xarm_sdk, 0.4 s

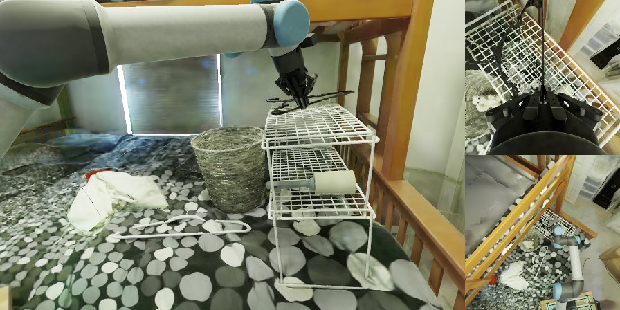R 878 44 416, 46 -4 -89, 7 -99 8, 7. Camera 250 -473 532, 56 76 -32, 80 -60 -3
arm.set_servo_cartesian([878.3, 44.3, 415.5, 174.9, -26.8, 6.3])
arm.set_gripper_position(69)

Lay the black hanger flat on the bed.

arm.set_servo_cartesian([876.4, 44.6, 422.4, 174.9, -27.0, 6.3])
arm.set_gripper_position(1)
